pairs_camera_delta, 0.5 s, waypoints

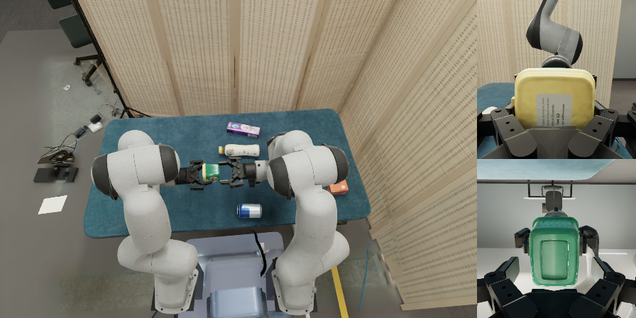R -80 60 1187, -99 5 -9, 9 85 -52, 85. L -123 66 1189, 100 -7 7, 9 85 -53, 66. Camera 1239, 2 -53 -85

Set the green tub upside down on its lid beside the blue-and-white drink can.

R: position x=-17 y=+4 z=+5 rotation rx=-0.1 ry=+1.3 rz=-0.6 grip=-40 | L: position x=+0 y=+1 z=+0 rotation rx=-0.1 ry=-0.1 rz=+0.0 grip=-40
